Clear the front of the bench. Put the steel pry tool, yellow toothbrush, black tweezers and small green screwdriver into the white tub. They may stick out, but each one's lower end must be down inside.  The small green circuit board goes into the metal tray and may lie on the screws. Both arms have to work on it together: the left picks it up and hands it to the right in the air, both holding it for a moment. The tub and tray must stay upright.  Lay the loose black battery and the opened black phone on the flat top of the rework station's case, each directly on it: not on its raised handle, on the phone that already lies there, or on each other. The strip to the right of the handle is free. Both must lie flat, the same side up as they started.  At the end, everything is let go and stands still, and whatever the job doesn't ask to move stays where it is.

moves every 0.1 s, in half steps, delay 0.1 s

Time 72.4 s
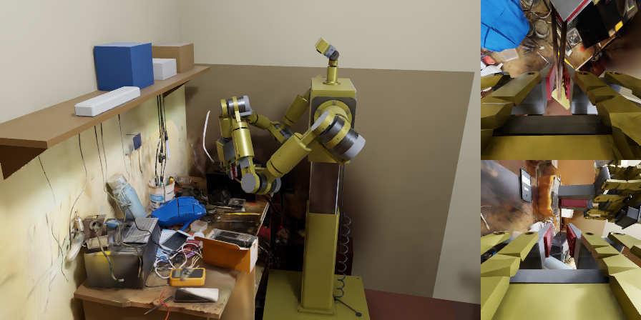C520 R483667681487541410495409460021e551658803 L494671669508592538574469560013e514649598

R501502496
R499502496
R499502496
R499502496
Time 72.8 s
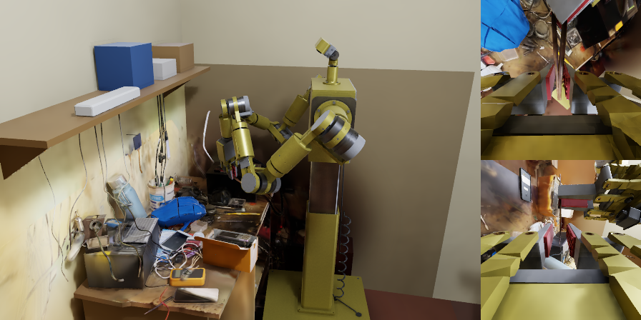C520 R482668680487541410495409460021e551658803 L494671669508592538574469560013e514649598

R499502496
R499504496500500500495
R499504496500500500495
R499502494500500500492
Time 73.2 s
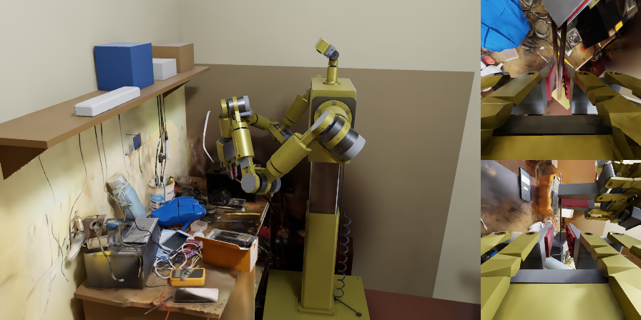C520 R482668679487541410495409460018e551658802 L494671669508592538574469560013e514649598

R499500494
hold
hold
hold
